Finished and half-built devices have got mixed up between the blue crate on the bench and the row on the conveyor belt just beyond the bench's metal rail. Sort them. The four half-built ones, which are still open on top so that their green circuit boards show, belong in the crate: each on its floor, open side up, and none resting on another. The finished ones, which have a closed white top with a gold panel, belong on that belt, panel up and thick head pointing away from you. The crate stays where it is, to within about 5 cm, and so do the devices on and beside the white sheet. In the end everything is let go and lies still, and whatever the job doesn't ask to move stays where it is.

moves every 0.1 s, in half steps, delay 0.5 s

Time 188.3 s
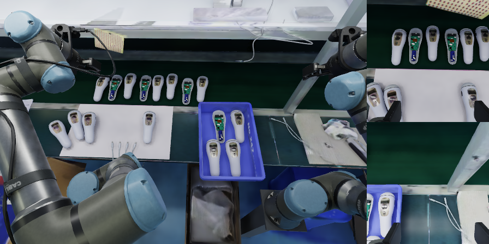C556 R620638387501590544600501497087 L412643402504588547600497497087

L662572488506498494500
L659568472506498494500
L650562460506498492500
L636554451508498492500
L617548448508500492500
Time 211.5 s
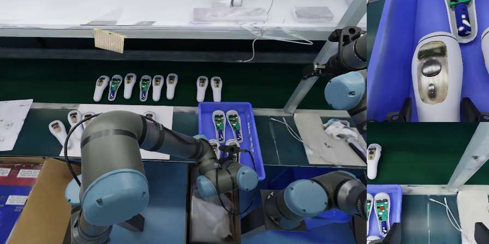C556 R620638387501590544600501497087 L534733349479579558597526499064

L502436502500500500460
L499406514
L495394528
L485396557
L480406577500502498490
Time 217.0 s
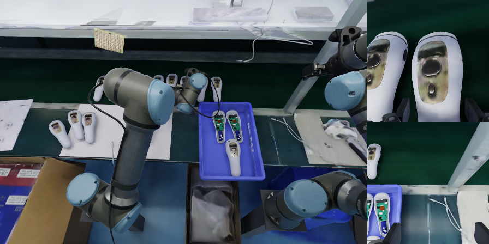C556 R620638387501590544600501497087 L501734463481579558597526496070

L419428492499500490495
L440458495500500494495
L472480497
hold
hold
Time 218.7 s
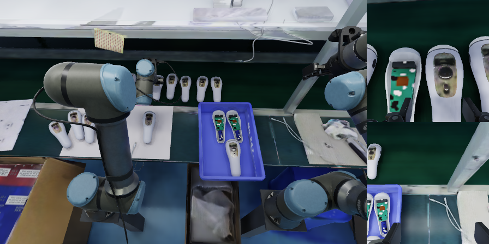C556 R620638387501590544600501497087 L446720461500583556600503496065

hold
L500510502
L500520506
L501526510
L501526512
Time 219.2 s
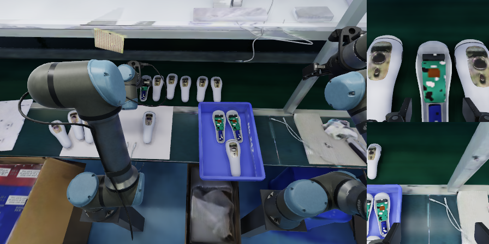C556 R620638387501590544600501497087 L439719459503582558600500495065

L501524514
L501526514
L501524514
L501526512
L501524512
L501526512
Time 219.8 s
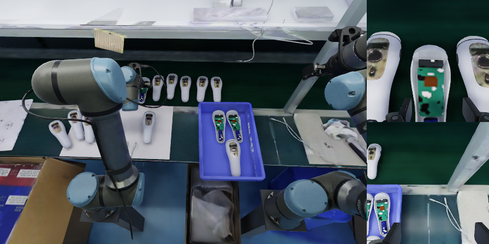C556 R620638387501590544600501497087 L439725461503582557600500495065

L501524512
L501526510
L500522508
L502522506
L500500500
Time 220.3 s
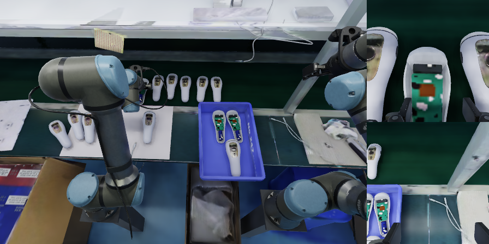C556 R620638387501590544600501497087 L439730463503582558600500495065

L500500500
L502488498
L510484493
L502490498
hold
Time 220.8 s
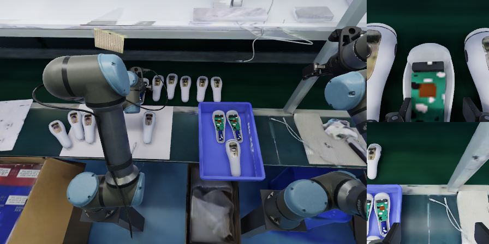C556 R620638387501590544600501497087 L438734464503582558600500495065

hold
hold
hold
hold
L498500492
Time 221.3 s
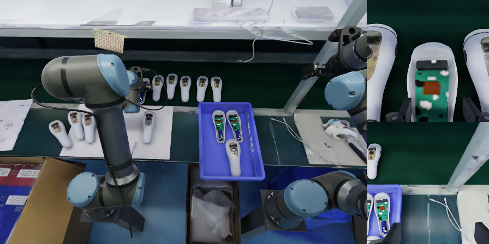C556 R620638387501590544600501497087 L438732463503582558600500495065

L493502484500502502500
L491502478500504502500
L491502478
L493506484500504500500
L495510490
L496512496
L498512498
L498506500500500500460
L500502500500500500460
L500494500500500500460
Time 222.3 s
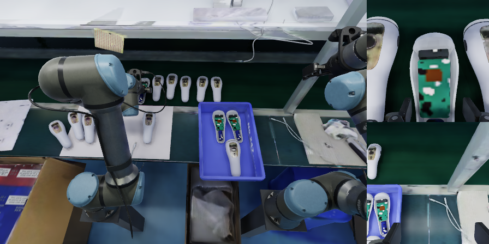C556 R620638387501590544600501497087 L437733459504582558600501492065

L500490500500500500460
L500464494500500500460
L497440490500500500460
L507410476
L516398465500496500490
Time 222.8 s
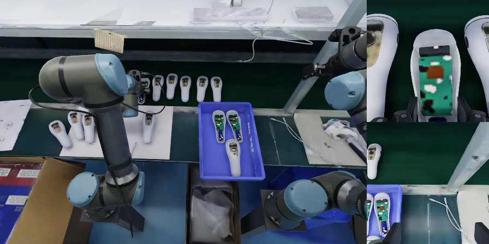C556 R620638387501590544600501497087 L437734459504582557600501492051

L539400448
L553408437502494500490
L564420429
L564422427502494500490
L568426426
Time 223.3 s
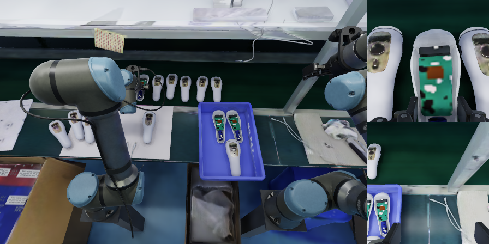C556 R620638387501590544600501497087 L438720455504582557600501492051

L570428426500496500490
L570430426500496500490
L570430426
L546454454
L521478481
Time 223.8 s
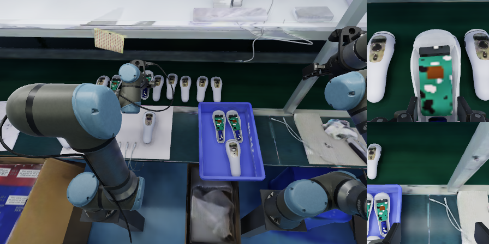C556 R620638387501590544600501497087 L451702440502581558600501496051

hold
hold
L506500500500498498490
L524506491498498498490
L551512477494496496490
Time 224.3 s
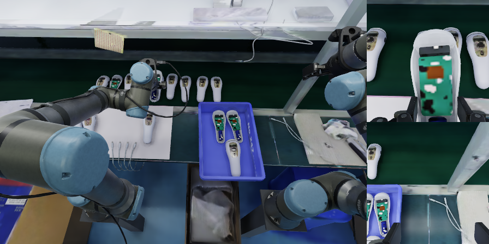C556 R620638387501590544600501497087 L464690427501582558600501498051

L580522462492494496490
L601526449490492497490
L619532432490492499490
L632534415490492499490
L639536397492490500490
L640534383492490502490
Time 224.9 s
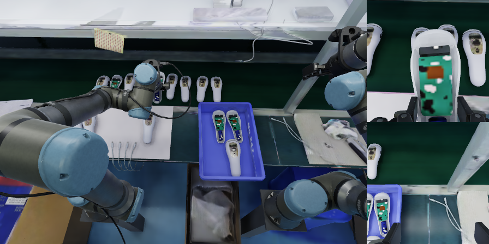C556 R620638387501590544600501497087 L471692424501583555600499500051

L637534369496490504490
L629532361500490504490
L621530354504492504490
L607524354506492504490
L593520355508494504490
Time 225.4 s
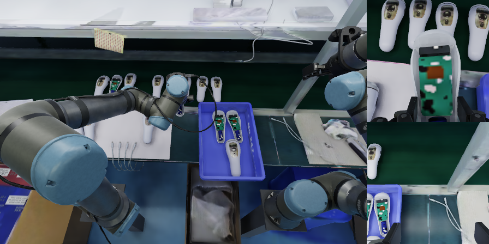C556 R620638387501590544600501497087 L500699404497587549600499508051

L577516364510496501490
L564514379510498501490
L549512397510498499490
L534508422508498500490
L519504451
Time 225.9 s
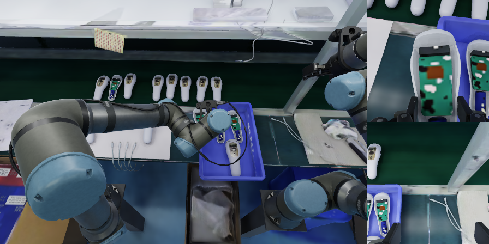C556 R620638387501590544600501497087 L526705372491585551599501514051

L509502480
L504500496
hold
hold
hold
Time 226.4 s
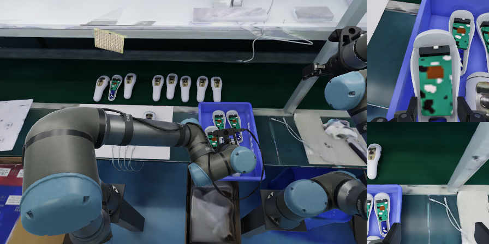C556 R620638387501590544600501497087 L536708350491582557599500516051

hold
L500512500
L498524500502502500490
L498534500
L496534500502504500490
L498534500
L498534500502504502490
L498534502
L498534500
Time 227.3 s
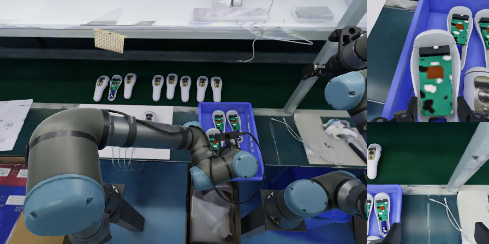C556 R620638387501590544600501497087 L537711349491581558599500515051

L498534500
L498534500
L498534500
L498534500
L498534500
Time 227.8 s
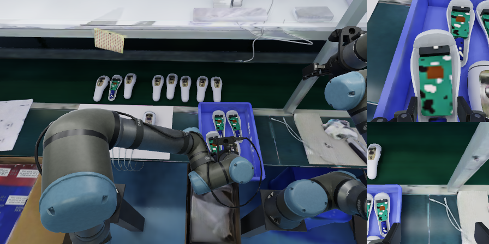C556 R620638387501590544600501497087 L536718350492581559599500513051

L498534500
L498534500
L498534500
L498528500
L498524500
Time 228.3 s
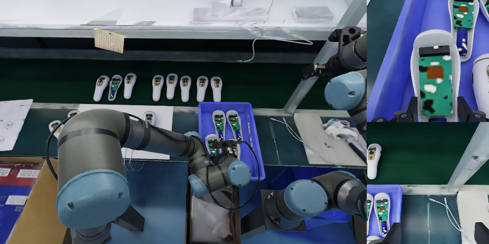C556 R620638387501590544600501497087 L536725350492581559599500513051

L498516500
L498512500
L498506500500500500514
L496506498500500500510
L496500498500500500510
